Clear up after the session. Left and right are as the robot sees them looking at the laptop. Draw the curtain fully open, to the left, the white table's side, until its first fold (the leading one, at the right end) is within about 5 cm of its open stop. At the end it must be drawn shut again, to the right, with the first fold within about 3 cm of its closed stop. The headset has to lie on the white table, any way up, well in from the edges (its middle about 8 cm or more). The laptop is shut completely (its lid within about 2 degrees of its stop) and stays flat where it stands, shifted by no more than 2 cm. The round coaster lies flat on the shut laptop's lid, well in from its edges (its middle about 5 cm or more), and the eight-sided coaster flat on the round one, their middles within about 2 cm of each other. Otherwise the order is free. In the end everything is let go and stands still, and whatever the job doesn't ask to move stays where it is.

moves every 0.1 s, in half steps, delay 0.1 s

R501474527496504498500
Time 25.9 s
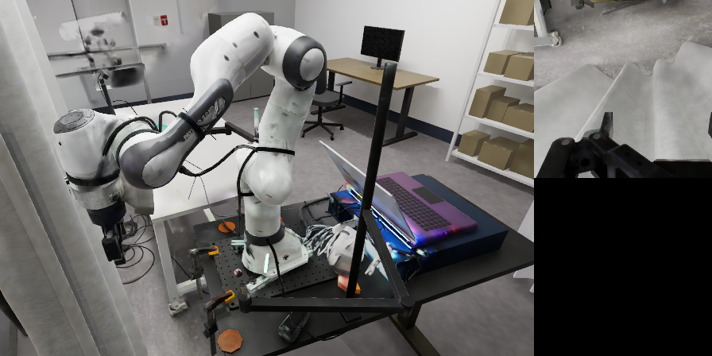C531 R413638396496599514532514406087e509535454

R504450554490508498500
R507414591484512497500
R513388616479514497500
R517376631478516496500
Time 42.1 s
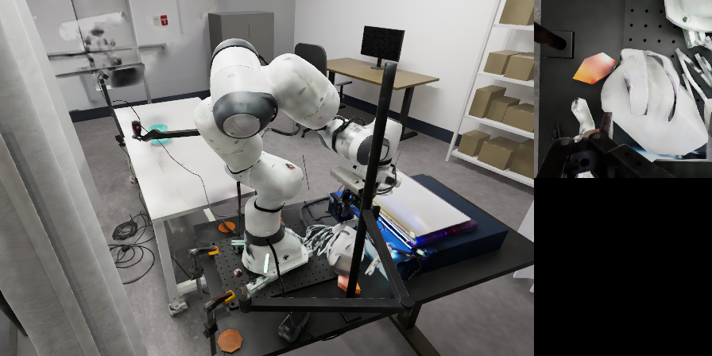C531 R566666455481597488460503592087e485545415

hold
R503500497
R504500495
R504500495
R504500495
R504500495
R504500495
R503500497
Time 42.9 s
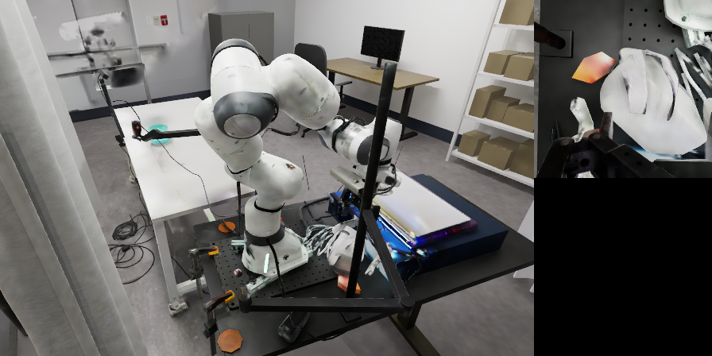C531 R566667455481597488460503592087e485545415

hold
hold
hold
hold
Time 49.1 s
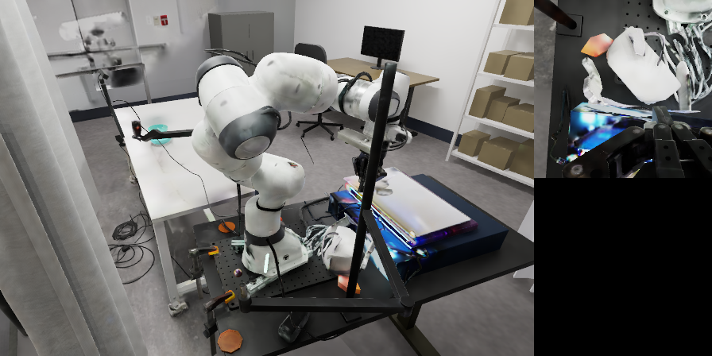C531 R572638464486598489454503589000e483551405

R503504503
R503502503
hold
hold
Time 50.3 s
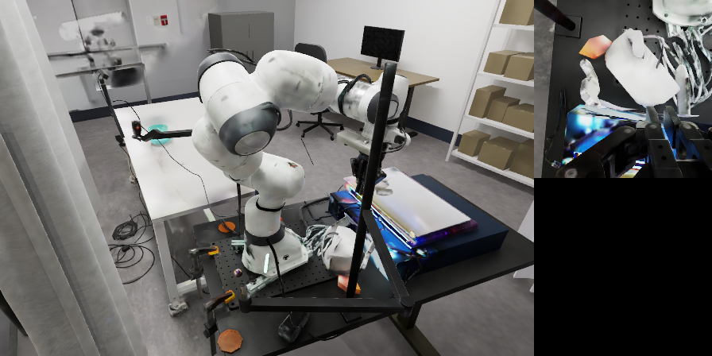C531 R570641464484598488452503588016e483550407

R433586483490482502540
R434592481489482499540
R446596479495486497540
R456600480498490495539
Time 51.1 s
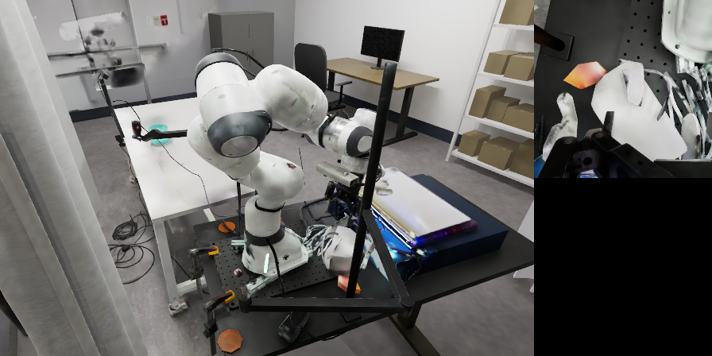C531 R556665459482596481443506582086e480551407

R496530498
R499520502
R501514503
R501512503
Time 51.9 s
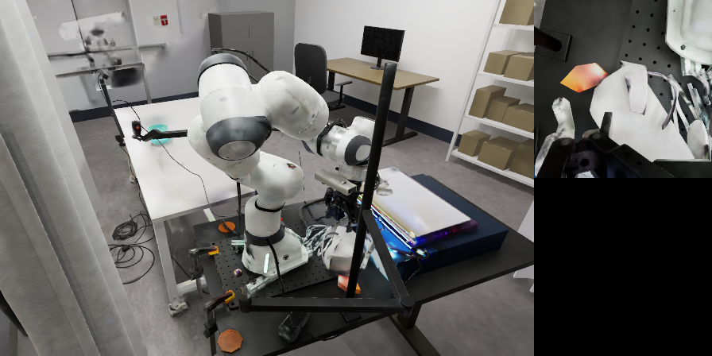C531 R556670457483597481443506582087e481551406

R499500506
R500498504
hold
hold
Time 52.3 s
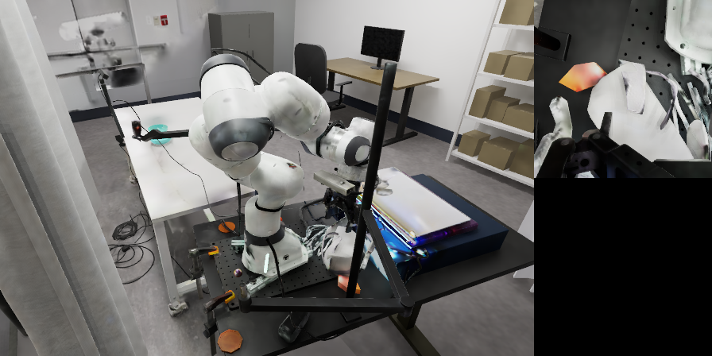C531 R555671458484597481443507582087e482552405

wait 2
R498516495
R494534489498502499500
R491550487
R487560485
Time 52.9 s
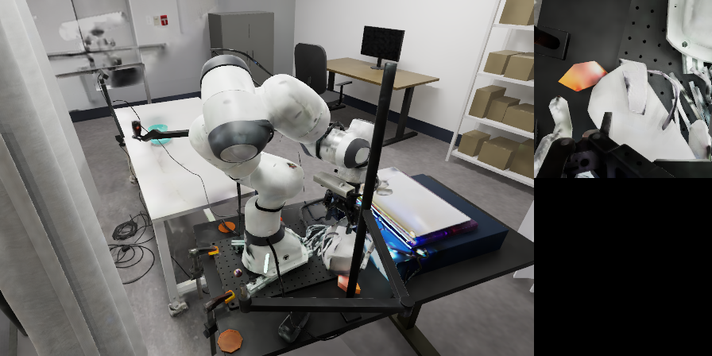C531 R555672458485597482444507582087e482552405

R490556484e532478521
R490548482e532478521
R495536487
R498526490
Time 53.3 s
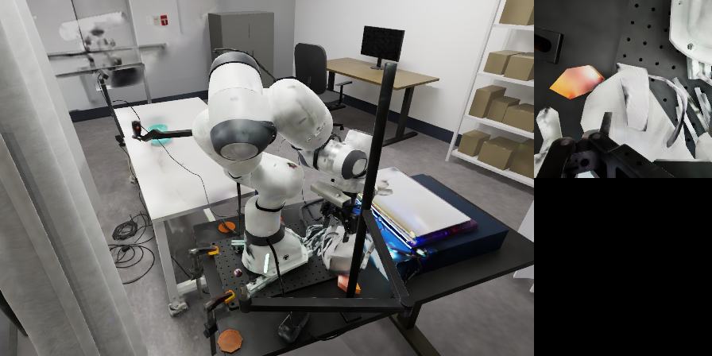C531 R554680456485597482444506583087e485551405

R500516491
R500512491
R499508493
R499508493
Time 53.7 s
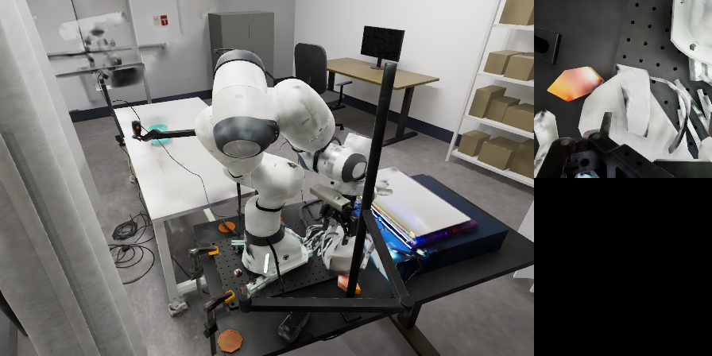C531 R554681456484597482444506583087e487550406

R501506494
R501506494
R501506494
R500504496
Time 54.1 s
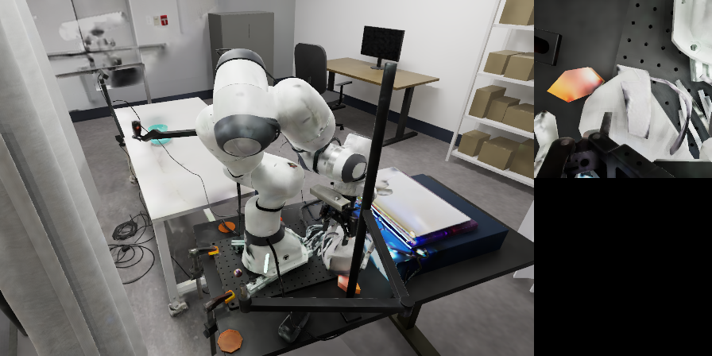C531 R553682456484597481444507583087e487549407

hold
hold
hold
hold
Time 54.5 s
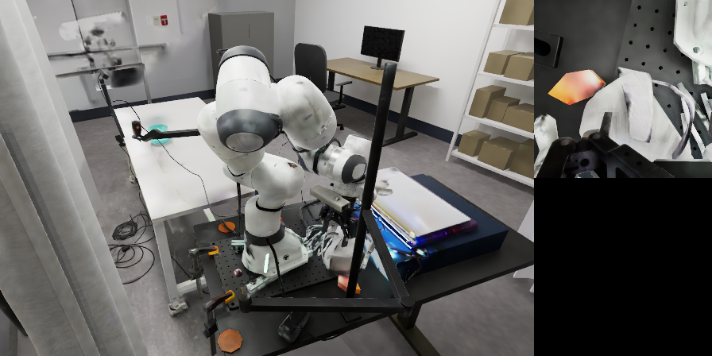C531 R553683455484597480444508582087e488548408

R502496501
R502496501
R502496501
R502496501
R502496501
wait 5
R498500499500502500460
R498500499500502500460
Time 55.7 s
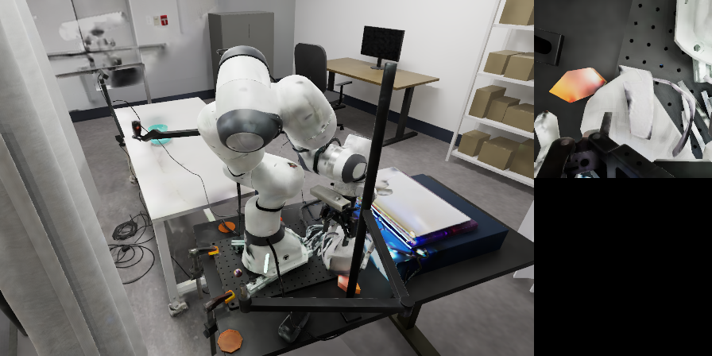C531 R554682455484597480444508582086e488548408

R498500499500500500460
R498500499500500500460
R498500499500500500460
R498500499500500500460
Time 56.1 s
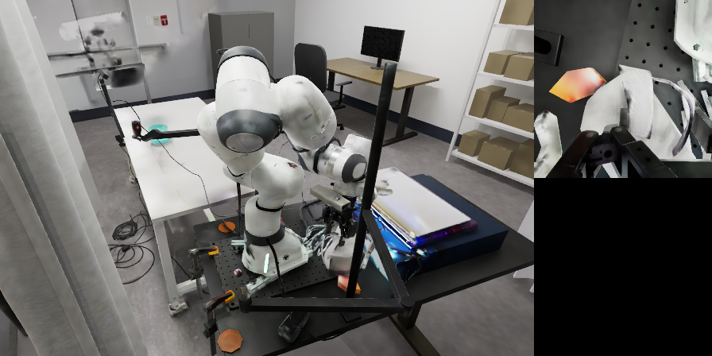C531 R554682455485597480444508583060e488548408

R498500499500500500460
R498500499500500500460
hold
hold
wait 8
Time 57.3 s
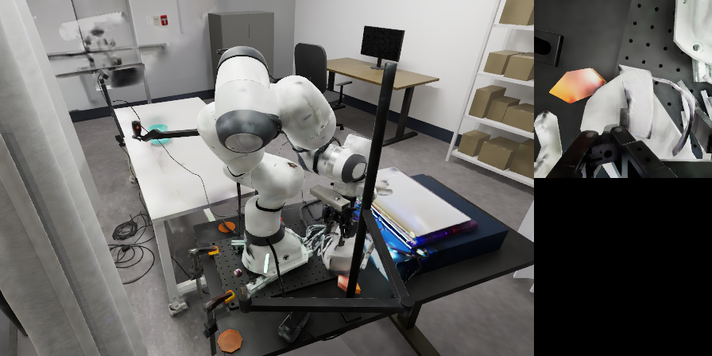C531 R554682455484597480444508583060e488548408

R500496500
R502490501
R505484503
R511478505
R513474506
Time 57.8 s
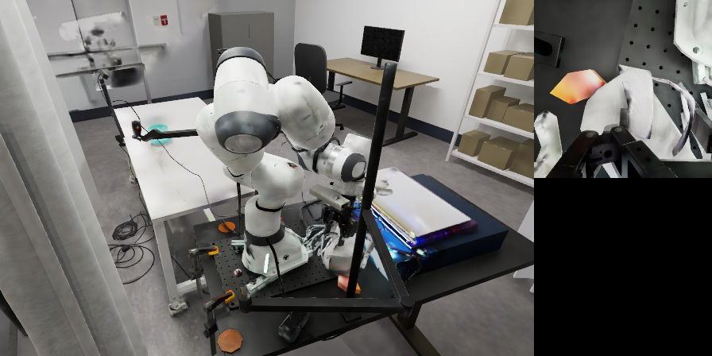C531 R553682455485597479444509582060e487549407

R515470507e491518476
R516470508e496518476
R518470508
R517474510
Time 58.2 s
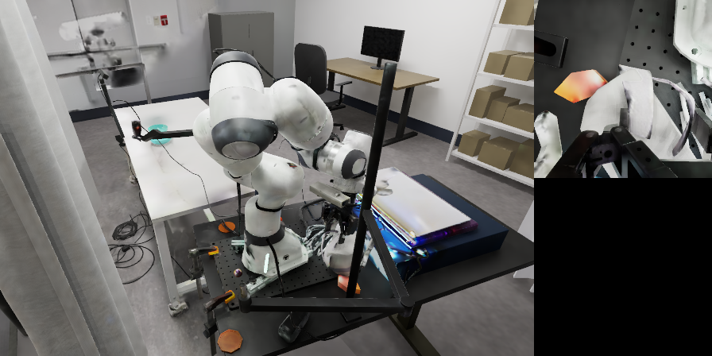C531 R553679455485597479444509582060e485551405

R517478510
R517482510
R516486509
R516488509
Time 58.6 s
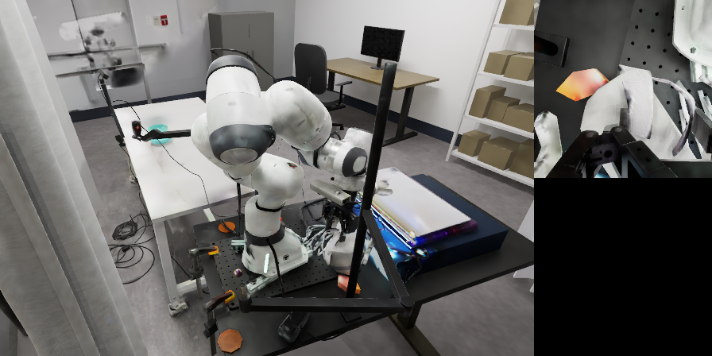C531 R554678455485597479444509582060e484552404

R516488509
R516488509
R514490508
R511492505
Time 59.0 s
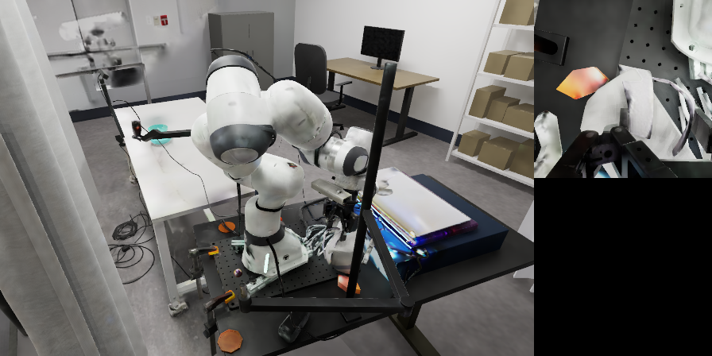C531 R555677456485597480445508583060e484552404

R505496503
hold
hold
R497504497
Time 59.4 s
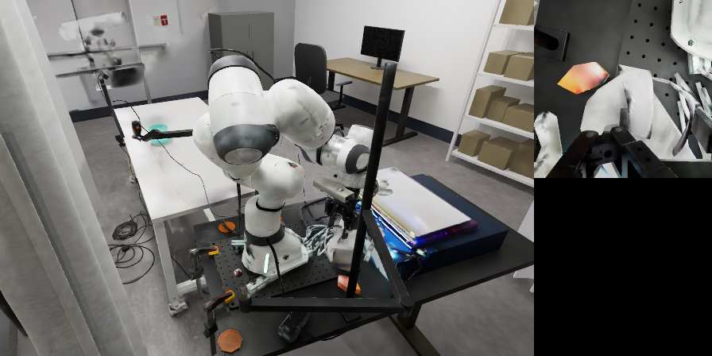C531 R556676457485597480444508583060e485552403

R499504497
R501480498
R504458502
R509428504
R516406509
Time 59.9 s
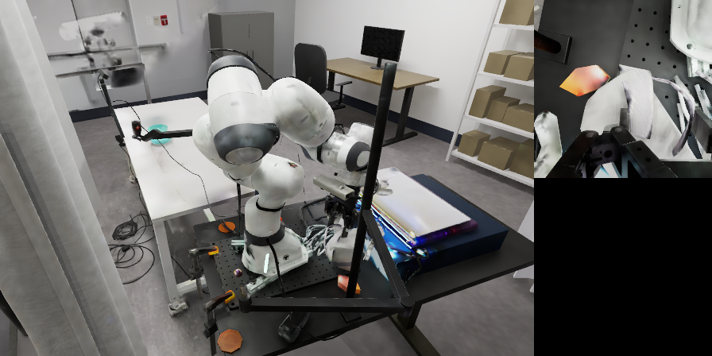C531 R556673457483596479445509583060e485552403

R524390515
R528382520505500498490
R539376531
R546374539
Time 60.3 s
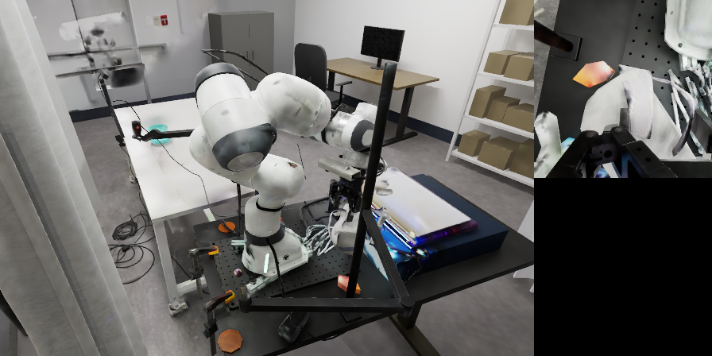C531 R559658459483596479445508583060e482555401

R551386556503490499490
R553400571501482498490
R550428589498468499490
R547452599496456500490
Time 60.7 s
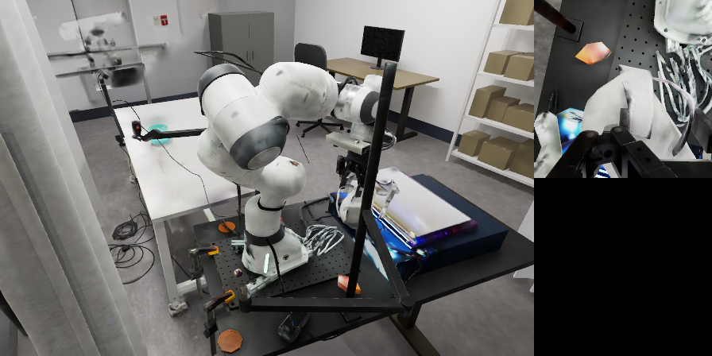C531 R565641469486597482440506580060e488554401

R544468606493450501490
R546478611491446500490
R550480616494446499490
R553482619495446497490
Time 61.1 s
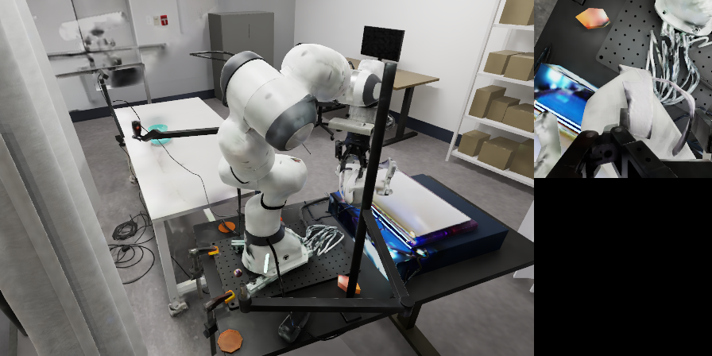C531 R568636486491597478421506561060e501548409

R558482619496448498490
R560484620496448498490
R558486604498454499490
R557488588498460499490
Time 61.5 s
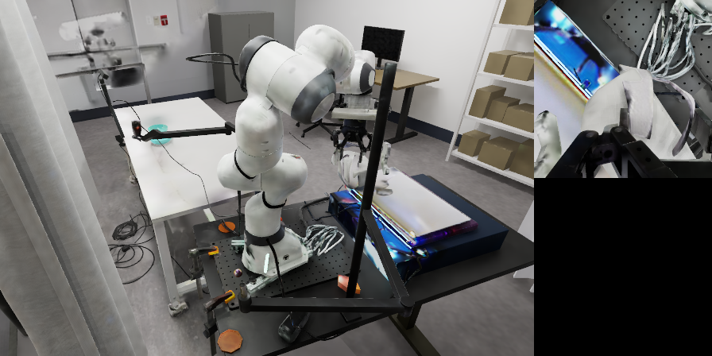C531 R572633505498597476407507536060e509542422

R550490563498472499490
R546492543498480499490
R538494522499490497490
R533498509
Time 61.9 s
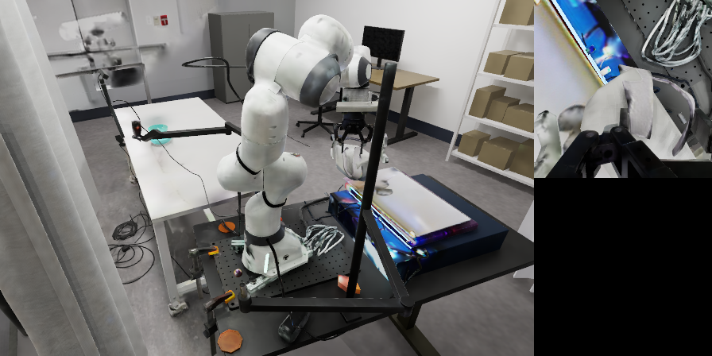C531 R575631515502597474402507520060e512538433

R530498501
R528500497
R528500497
R525500498
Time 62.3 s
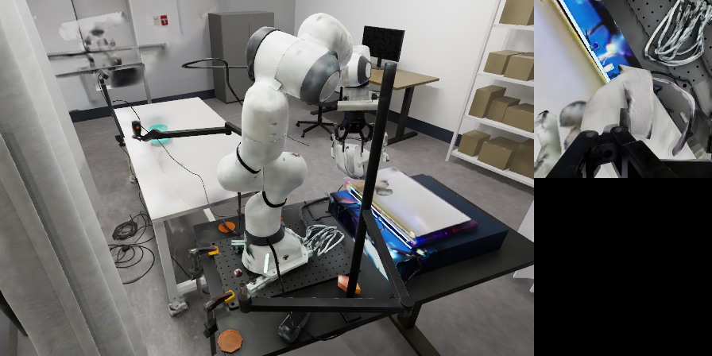C531 R576631516502596473402508518060e513538435

R523500497
R516500499
R509500500
R504500500
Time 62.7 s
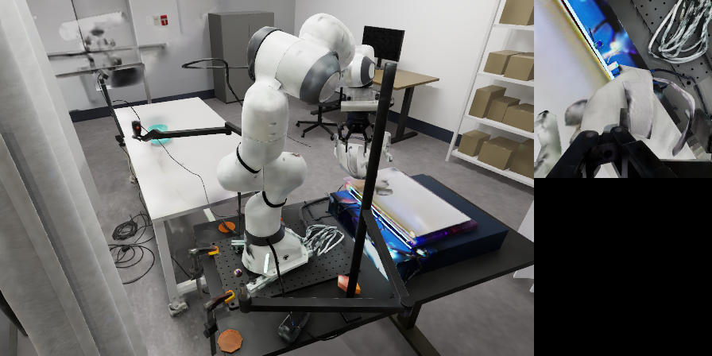C531 R578631516502597475402507520060e513538435

hold
hold
hold
hold
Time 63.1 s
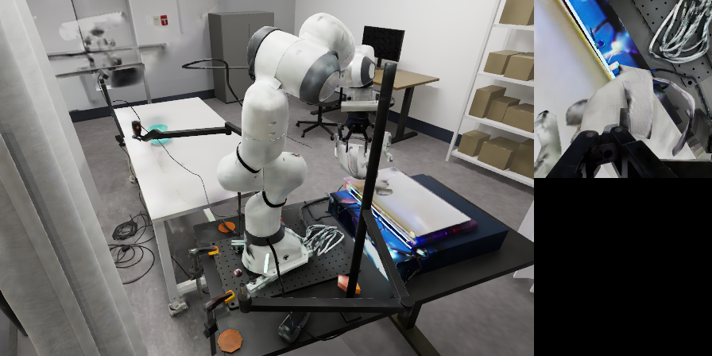C531 R579631516503597475402508520060e513538436

hold
R504496502499496497490e497500501
R510490511496490494490e494496513
R522478528493480486490e487490534
R533468548488468479490e478484558
R542460572480456471490e469480587
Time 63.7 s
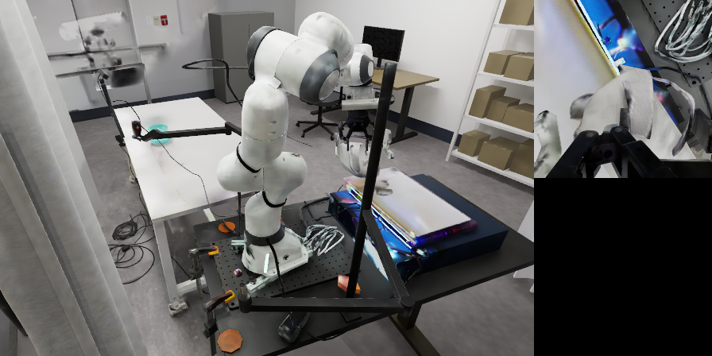C531 R580629518507596474401511513060e512537438

R546460596473442468490e464480618
R544466624465430466490e461484643
R536482651455420468490e464494666
R523504680447412471490e470508684
